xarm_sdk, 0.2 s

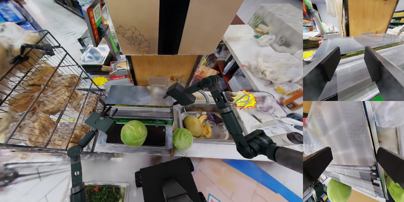R 647 -102 209, 30 39 -87, -54 -68 -49, 79. L 669 285 219, 79 -59 -17, -60 -80 0, 41. Base. Camera 325 89 806, 50 -10 -86, -23 -97 -3
right.set_servo_cartesian([647.4, -102.4, 208.9, -150.5, 0.3, -38.3])
right.set_gripper_position(836)
left.set_servo_cartesian([669.2, 285.0, 219.2, 178.4, -80.0, -35.4])
left.set_gripper_position(439)
base.move(0.0, 0.0, 0.0)

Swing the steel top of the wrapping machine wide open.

right.set_servo_cartesian([648.7, -98.2, 212.6, -150.0, 0.3, -38.1])
right.set_gripper_position(839)
left.set_servo_cartesian([669.3, 284.7, 219.2, 178.7, -80.1, -35.7])
left.set_gripper_position(430)
base.move(0.0, 0.0, -0.2)
